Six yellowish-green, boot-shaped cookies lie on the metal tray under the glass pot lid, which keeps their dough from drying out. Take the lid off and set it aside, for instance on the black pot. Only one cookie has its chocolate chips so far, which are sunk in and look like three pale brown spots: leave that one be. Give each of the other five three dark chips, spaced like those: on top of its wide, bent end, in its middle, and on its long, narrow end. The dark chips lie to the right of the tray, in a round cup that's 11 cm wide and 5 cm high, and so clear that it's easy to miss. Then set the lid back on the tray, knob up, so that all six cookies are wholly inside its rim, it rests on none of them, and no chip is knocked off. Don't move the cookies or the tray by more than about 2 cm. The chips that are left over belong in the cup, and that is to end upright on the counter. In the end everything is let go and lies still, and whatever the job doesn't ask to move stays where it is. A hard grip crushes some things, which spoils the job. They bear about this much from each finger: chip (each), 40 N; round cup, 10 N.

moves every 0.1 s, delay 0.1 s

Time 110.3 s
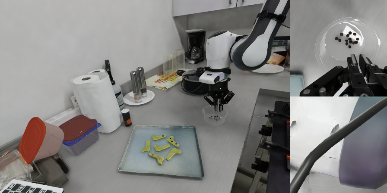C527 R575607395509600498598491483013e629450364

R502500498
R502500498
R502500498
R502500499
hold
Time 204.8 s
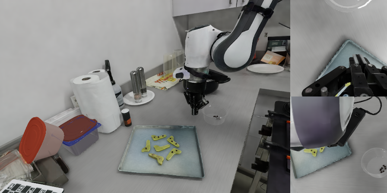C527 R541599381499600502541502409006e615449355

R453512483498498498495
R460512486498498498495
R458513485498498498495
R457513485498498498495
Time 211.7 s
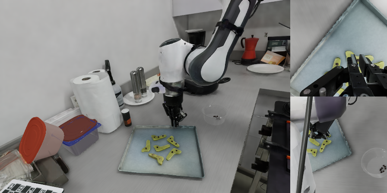C527 R520605374501600503549502413012e602459361

R528491512498497502500
R529491513498497502500
R530491514498496503500
R533491516498496503500
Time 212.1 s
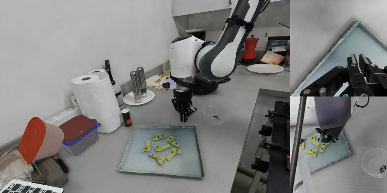C527 R531604380501600503549502413012e608456361

R526491513499497503500
R527491514499497502500
R528490515499497502500
R532490518499496503500
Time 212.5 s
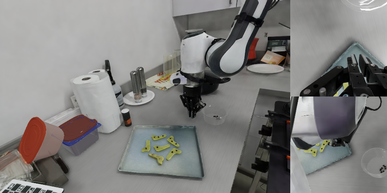C527 R541604385501600503550502414012e613453360

R524491514499497503500
R526491516499497503500
R527491516500496503500
R531491519500496503500
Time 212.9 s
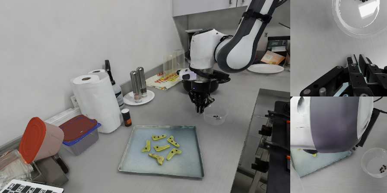C527 R552603391501600503551502414012e619450359

R524491515500497503500
R525491517500497503500
R525491517500496503500
R525492518500496503500
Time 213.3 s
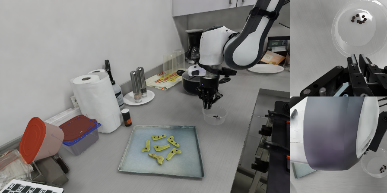C527 R562602396501600503552502414012e623448358

R523492518500496503500
R515499514500497503500
R507504509500497503500
R501508506500497503500
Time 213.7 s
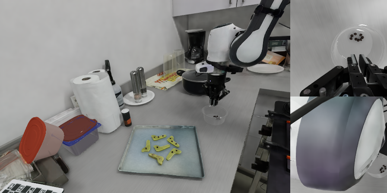C527 R572602401500600503552502415012e627447358

R498510506500496502500
R496511506500496502500
R494512506500497502500
R492513506500497503500
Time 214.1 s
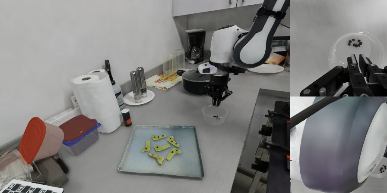C527 R574604402500600503553502415012e627448359

R491513506500498503500
R491512506500498502500
R490509505
R488506505
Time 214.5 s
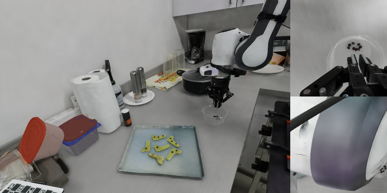C527 R576606402500600503554502416012e627449361

R486504506
R486503507
R486503507
R489503506
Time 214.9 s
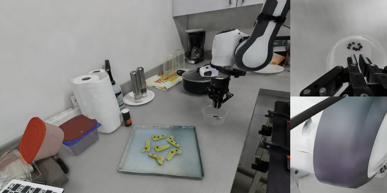C527 R575607402499600503554503416012e627449362

R492503503
R496502502
hold
hold
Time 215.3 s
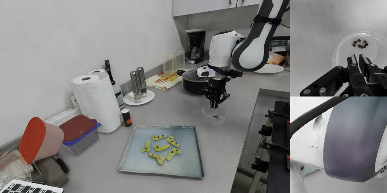C527 R572608403498600503555503416012e626450364

R502499500
R502499499
R502499499
R501498499
R501498499
R501498499
R501498499
R501498499
R501498499
R501498499
R501498499
R501498499
R501499499
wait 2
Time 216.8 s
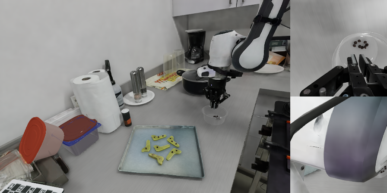C527 R572608403498600503555503416012e626451364

hold
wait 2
R500507500502506502500
R501513501504511503500
R502521500505512503500
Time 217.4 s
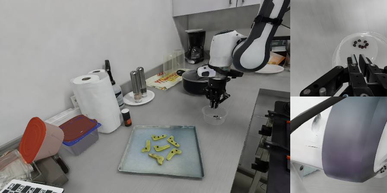C527 R572608403497600504552505415012e625451364

R502526499504511502500
R500524499501507501500
R500524500500504500500
R500523503
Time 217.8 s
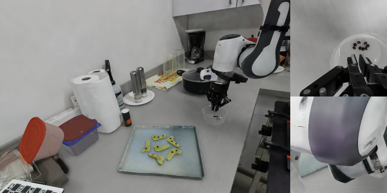C527 R573612402495599509543510410012e619453364

R500521506
R500521506
R499520506
R500518506
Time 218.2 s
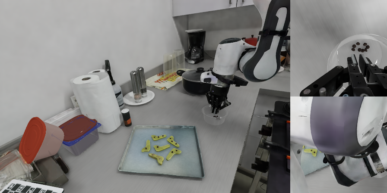C527 R573615402495599509542511410012e617454365

R500517505
R500517505
R500517505
R501517505
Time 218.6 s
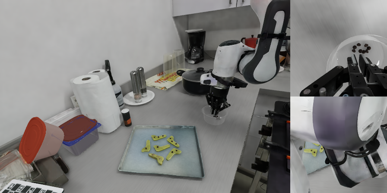C527 R573617402495599509541511410012e615456366

R501516505
R501515505
R501513505
R501512505
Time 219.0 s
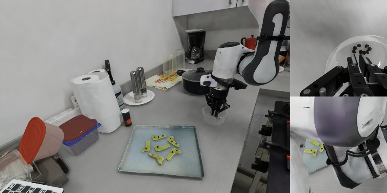C527 R573618402495599509541510410012e613457367

R501512505
R502511505
R501510505
R500508503
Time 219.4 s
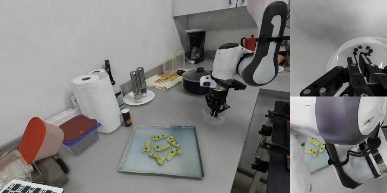C527 R573619403495599509542510410012e612458368

R500505502
R501505500
R501505500
R501505500
R501503500
R501501500
R501488500
R501476500
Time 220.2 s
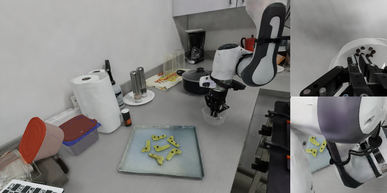C527 R572620404495599509542511410012e613458368

R503463500
R507453502
R511458501500499497500
R515469498500499496500
